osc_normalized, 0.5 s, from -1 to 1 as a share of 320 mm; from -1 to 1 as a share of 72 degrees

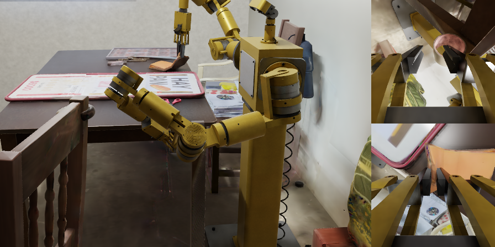R 259 -577 100, 6 -8 -100, 68 -72 9, 9. L 322 293 -58, -62 -46 -63, 3 -82 57, 39. Camera 467 1715 542, -10 -93 -34, -99 10 0

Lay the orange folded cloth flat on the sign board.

[0.068, 0.196, 0.270, 0.064, 0.019, -0.254, 1.00, 0.000, 0.000, 0.000, 0.000, 0.000, 0.000, 0.12]
